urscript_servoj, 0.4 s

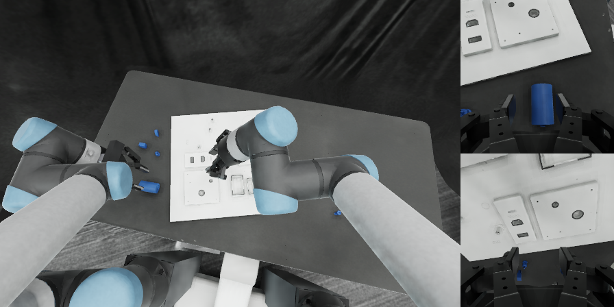R joints -164 -86 129 -142 -62 107, 359 118 136, -1 50 -87, -100 -3 0, 46. L joints -167 -94 144 -132 -119 105, 284 330 79, 0 -50 -86, -100 0 0, 46. Camera 143 26 758, 37 7 -93, 18 -98 0
servoj([-2.8593, -1.4936, 2.2532, -2.4779, -1.0742, 1.8652]) # right
rq_move(117) # right
servoj([-2.9174, -1.6392, 2.5080, -2.3091, -2.0811, 1.8287]) # left
rq_move(118) # left

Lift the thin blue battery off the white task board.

servoj([-2.8873, -1.4532, 2.2081, -2.3743, -1.1676, 1.5508]) # right
rq_move(118) # right
servoj([-2.9166, -1.6391, 2.5080, -2.3091, -2.0809, 1.8290]) # left
